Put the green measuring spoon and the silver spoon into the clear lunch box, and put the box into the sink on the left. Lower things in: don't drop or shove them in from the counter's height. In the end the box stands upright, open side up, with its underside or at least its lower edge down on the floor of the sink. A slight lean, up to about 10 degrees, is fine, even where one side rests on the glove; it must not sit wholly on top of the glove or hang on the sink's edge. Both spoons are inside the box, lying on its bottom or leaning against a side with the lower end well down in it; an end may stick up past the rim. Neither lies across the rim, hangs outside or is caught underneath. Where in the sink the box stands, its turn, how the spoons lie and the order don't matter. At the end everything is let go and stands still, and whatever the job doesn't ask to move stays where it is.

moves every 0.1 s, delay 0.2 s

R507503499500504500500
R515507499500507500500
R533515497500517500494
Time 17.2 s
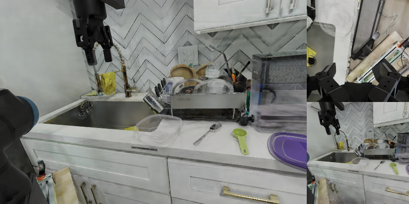C520 R464508359498600499483499401085

R549523495500525500494
R567531493500534500488
R580537491500541500488
R588542490500545500486
R593544490500548500488
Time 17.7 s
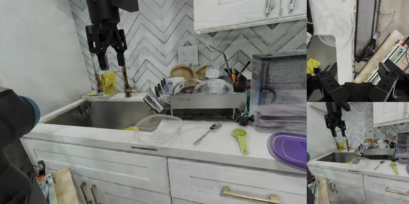C520 R475512359499600500465499406080

R596546490500549500487
R597547490500549500488
R598547489500550500487
R598547489500550500489
R598547489500550500486
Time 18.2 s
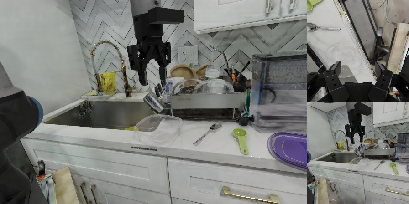C520 R503525356499600500425499434065

R598547489499550500488
R597548489499550500487
R597548489499550500488
R589546490500552500486
R580545490500554500487
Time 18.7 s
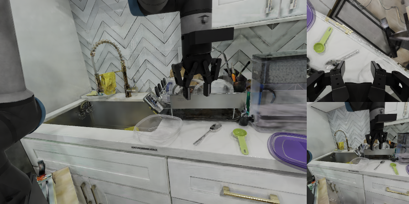C520 R533538353499600500402500480050

R570551491500543500491
R562558492500531500493
R547562494500519500500
R533564495500510500500
R520555497500505500500
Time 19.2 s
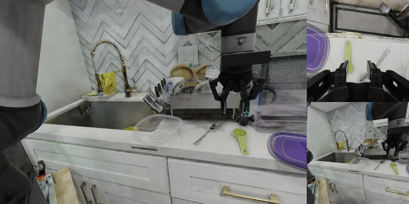C520 R556552351500600500404500527036

R511546497
R505532498
R501521498
R499513498
R498509498
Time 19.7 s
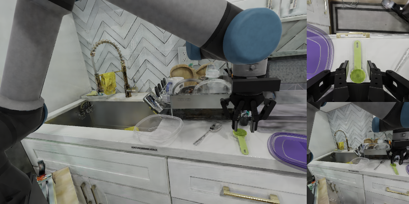C520 R564566350501600500406501533036

R498506499
R498504499
hold
hold
hold
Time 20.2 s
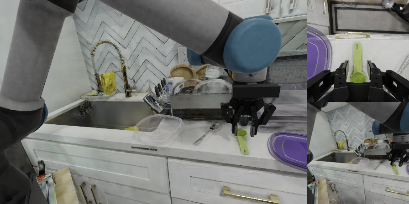C520 R563569350500600500406500533036

R500498500
R500498500
R500498500
R500498500
R501498500
R501498500
R501498500
R501498500
R501498500
R501498500
R501498500
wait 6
R501506503500499500500
R502512505500497500500
R503519506500497500500
R503526507500497500500
R502526506
R501525505
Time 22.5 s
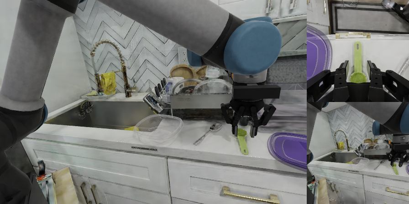C520 R564571350500600500405500532036

R500520504
R498516504
R497512503
R497509503
R497508503500499502464
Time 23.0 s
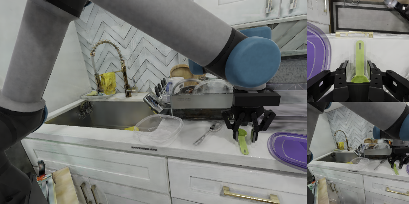C520 R565575351501600500405501531036

R496507503500499502464
R497506503500499501464
R498503502
R499501501500500500476
R499501501500500500484
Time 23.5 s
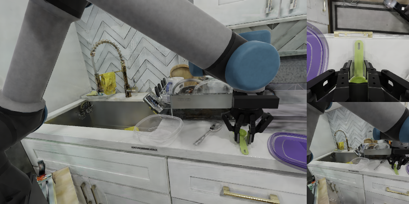C520 R565577352500600500405500530020

R499501500500500501484
R499501500500500501484
R500492500
R500483501500500500490
R497462502
R494442504
R472439513500493499490
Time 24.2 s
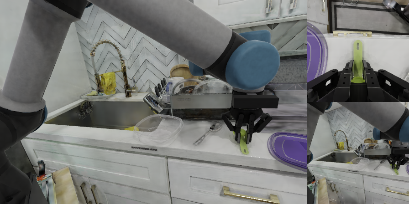C520 R564576352499600500405499530017

R451443522500486499490
R430458531500479499490
R415473537500475499490
R406484540500474499490
R402491542500473499490
